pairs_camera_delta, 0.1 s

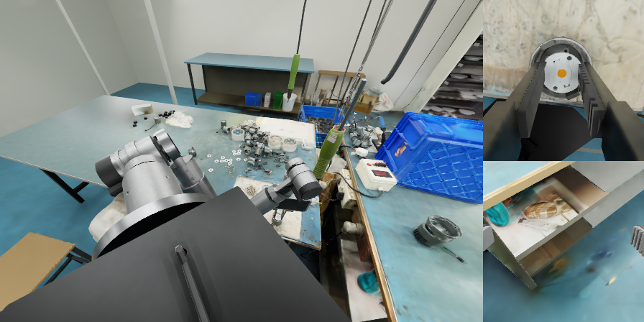R 489 563 219, 66 18 73, 55 55 -63, 92. L 151 223 670, 2 68 74, 99 9 -11, 23. Base. Head 57 43. Camera 677, 0 -74 -67

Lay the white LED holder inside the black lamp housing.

R: position x=+0 y=+0 z=+0 | L: rotation rx=-0.1 ry=-0.1 rz=+0.0 grip=+1 | base forward=+0 left=+0 turn_left=+0.0 | head pan=-0.1 tilt=+0.0
